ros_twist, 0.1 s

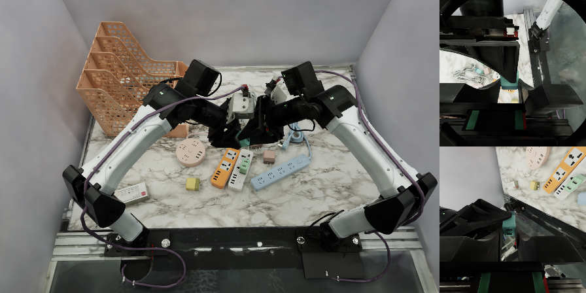R 211 -32 313, 10 79 -61, -7 -60 -79, 26. L 211 -10 310, -10 -83 -55, -99 11 1, 41. Camera -180 46 948, 50 -1 -87, -2 -100 0

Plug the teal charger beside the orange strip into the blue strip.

right_twist: {linear: {x: 0.000, y: 0.000, z: 0.000}, angular: {x: 0.00, y: 0.00, z: 0.00}}
right_gripper: {position: 0.000}
left_twist: {linear: {x: 0.000, y: 0.000, z: 0.000}, angular: {x: 0.00, y: 0.00, z: 0.00}}
left_gripper: {position: 0.057}
